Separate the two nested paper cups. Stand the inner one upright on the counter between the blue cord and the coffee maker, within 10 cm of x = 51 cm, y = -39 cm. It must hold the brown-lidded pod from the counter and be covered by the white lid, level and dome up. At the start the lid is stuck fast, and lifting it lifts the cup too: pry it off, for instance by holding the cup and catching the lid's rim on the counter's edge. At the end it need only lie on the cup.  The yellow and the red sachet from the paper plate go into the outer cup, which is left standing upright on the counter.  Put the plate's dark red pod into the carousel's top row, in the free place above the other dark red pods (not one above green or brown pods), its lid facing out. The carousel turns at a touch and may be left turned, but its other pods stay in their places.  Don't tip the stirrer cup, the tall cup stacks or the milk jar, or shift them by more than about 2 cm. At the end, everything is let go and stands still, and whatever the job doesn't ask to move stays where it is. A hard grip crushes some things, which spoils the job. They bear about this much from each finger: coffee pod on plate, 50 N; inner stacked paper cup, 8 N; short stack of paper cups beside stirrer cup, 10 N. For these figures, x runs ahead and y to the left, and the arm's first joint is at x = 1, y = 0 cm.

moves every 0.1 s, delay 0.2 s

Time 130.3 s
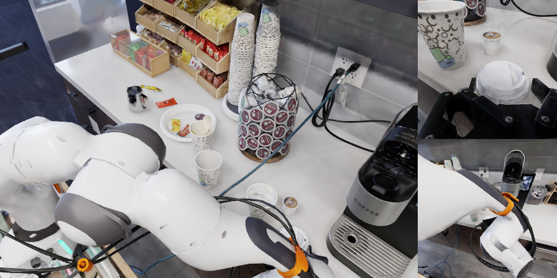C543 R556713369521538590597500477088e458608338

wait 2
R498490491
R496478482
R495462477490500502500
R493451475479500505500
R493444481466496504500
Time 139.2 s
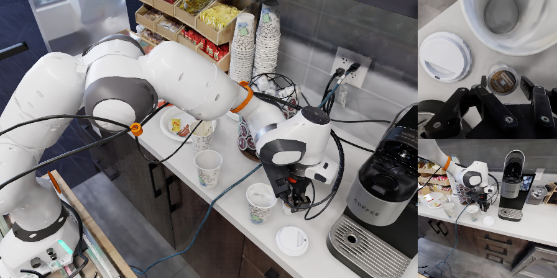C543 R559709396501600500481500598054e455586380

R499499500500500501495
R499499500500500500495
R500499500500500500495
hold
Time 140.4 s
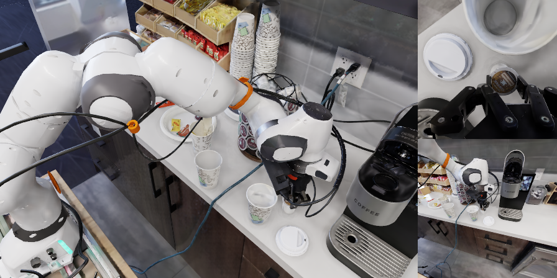C543 R559704396500600500481500598044e453584380

R478420495499518500490
R472424494499521500490
R469430494499522500490
R466445493500525500490
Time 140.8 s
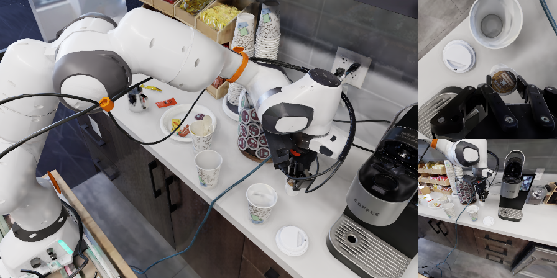C543 R556680395500600501493499600044e445574379

R465457492500526500490
R459491490500533500490
R453519489499539500490
R457544490499536500490
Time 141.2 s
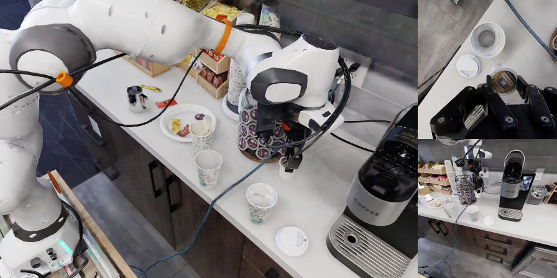C543 R548661394500600501518499598044e433565379

R464556493499530498490
R477543496499519498490
R488525498500510497490
R497508499500505497490
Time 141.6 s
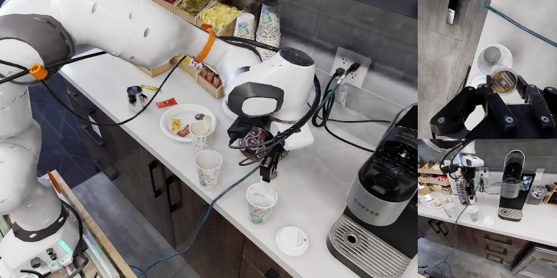C543 R536671391498600500550501587044e427561378

R502499500500503496490
R503497500500502497490
R503499501500501497490
R502501501
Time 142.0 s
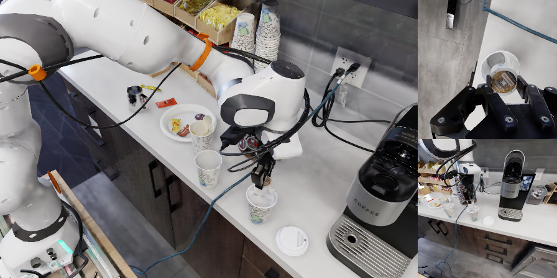C543 R533675391498600500555501584044e427561378

R501502500
hold
hold
hold
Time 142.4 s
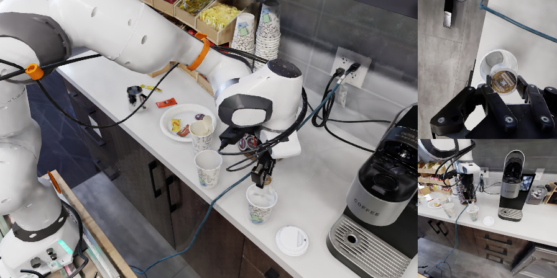C543 R534675391500600500555500583044e426560378

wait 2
R501511501
R502522502
R502533502
R503540501
R504541501
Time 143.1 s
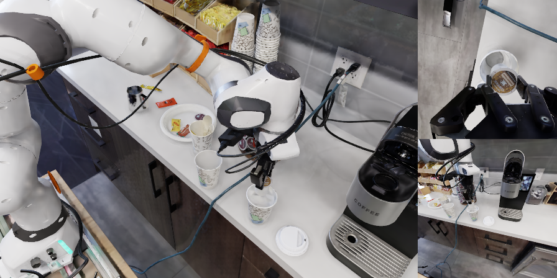C543 R534677391501600500555500583044e426560378

R504539501
R505532501
R504527501
R504517502
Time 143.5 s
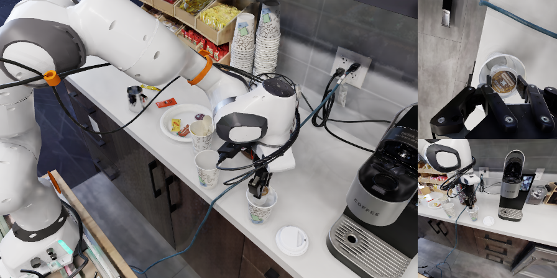C543 R533688391501600499555500583044e431563379

R504511502
R504506502
R504504502
R504504502
